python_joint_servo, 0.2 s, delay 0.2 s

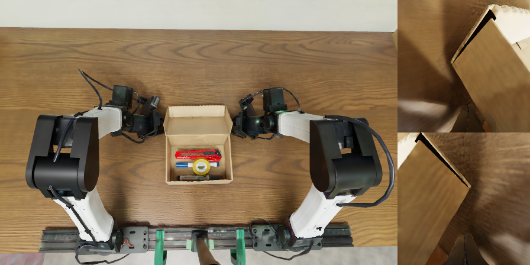R joints 5 115 54 -11 -50 17, 344 -89 14, 12 79 -61, -3 -61 -79, 0. L joints -4 115 57 -18 52 -10, 343 99 16, 9 -79 -61, -3 -61 79, 0. Camera 60 29 788, 33 -4 -94, -1 -100 3
right.servo_j([0.089, 2.001, 0.939, -0.193, -0.879, 0.302])
right.gripper.move(0.000)
left.servo_j([-0.071, 2.015, 0.993, -0.317, 0.911, -0.180])
left.gripper.move(0.000)

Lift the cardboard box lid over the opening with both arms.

right.servo_j([0.086, 1.993, 0.955, -0.194, -0.884, 0.277])
left.servo_j([-0.068, 2.012, 1.012, -0.320, 0.917, -0.156])
